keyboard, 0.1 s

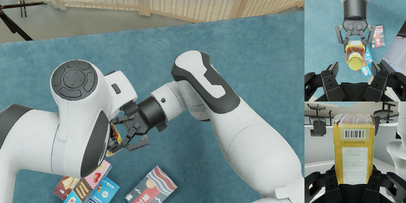R -114 1042 198, -84 0 -54, 54 0 -84, 48. L -115 902 198, 0 100 0, 54 0 -84, 65. Camera 1341, 0 96 28, 100 0 0

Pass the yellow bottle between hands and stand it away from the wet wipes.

R> x39 L> f10 x1
